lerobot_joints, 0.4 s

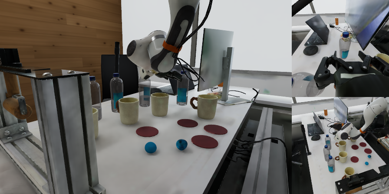R joints -9 42 -12 -94 -70 121 -50, 603 -413 166, -13 -88 -45, -99 16 -2, 88. Camera 169 416 303, 59 -77 -25, -79 -61 0
{"j1.pos": -9.0, "j2.pos": 41.7, "j3.pos": -12.3, "j4.pos": -93.8, "j5.pos": -69.7, "j6.pos": 121.4, "j7.pos": -50.3, "grip.pos": 100}

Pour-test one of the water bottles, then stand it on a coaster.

{"j1.pos": -9.2, "j2.pos": 42.6, "j3.pos": -11.7, "j4.pos": -93.1, "j5.pos": -69.0, "j6.pos": 120.6, "j7.pos": -51.4, "grip.pos": 100}
